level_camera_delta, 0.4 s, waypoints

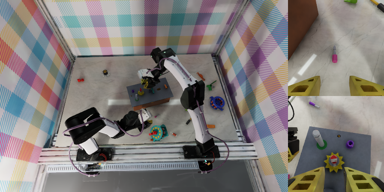R -4 781 517, -64 71 -31, -44 -1 90, 22. L 24 920 361, 74 50 44, 51 1 -86, 33. Camera 959, -1 87 49, 100 1 0

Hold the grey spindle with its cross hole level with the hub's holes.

R500500500500500500501 L510507505499500502501
